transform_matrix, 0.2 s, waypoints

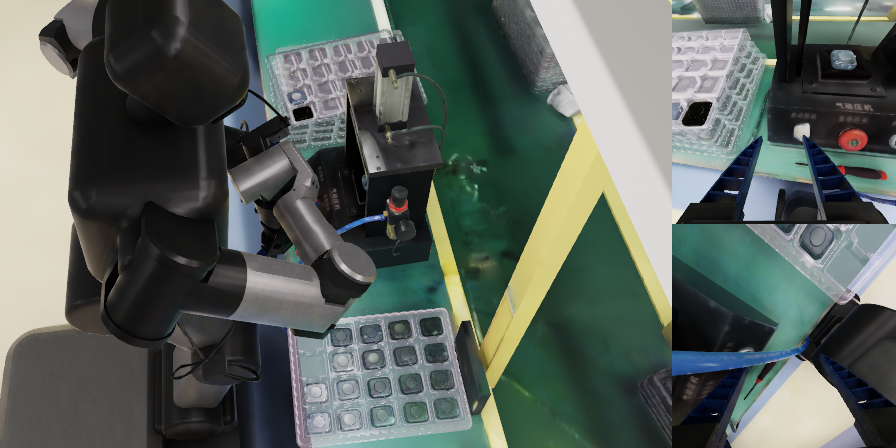R 181 65 78, 15 -2 -99, -79 -60 -11, 101. L 205 280 85, 78 10 -61, 13 -99 0, 58. Camera 141 -665 1313, 9 53 -84, 99 -16 0
right matrix: 0.590 -0.794 0.145 0.181 -0.801 -0.598 -0.018 0.065 0.101 -0.106 -0.989 0.078; gripper: 0.101
left matrix: 0.610 0.131 0.782 0.205 0.081 -0.991 0.102 0.280 0.789 0.001 -0.615 0.085; gripper: 0.058

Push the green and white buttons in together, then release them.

right matrix: 0.589 -0.795 0.144 0.189 -0.802 -0.598 -0.021 0.065 0.102 -0.103 -0.989 0.070; gripper: 0.102
left matrix: 0.609 0.130 0.783 0.218 0.081 -0.991 0.102 0.279 0.789 0.002 -0.614 0.075
